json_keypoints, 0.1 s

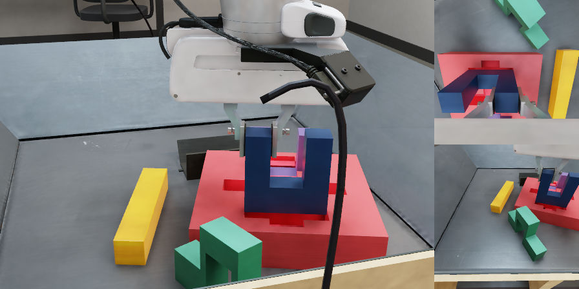R 625 -173 138, 1 0 -100, -95 32 -1, 30. Camera 430 -727 390, 23 89 -39, 97 -25 0
{"arm": {"points": [624.6, -173.3, 258.0, 648.8, -181.5, 138.1, 601.8, -165.4, 137.9]}}

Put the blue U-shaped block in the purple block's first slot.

{"arm": {"points": [627.0, -174.4, 251.5, 636.7, -177.4, 131.5, 617.8, -170.9, 131.5]}}
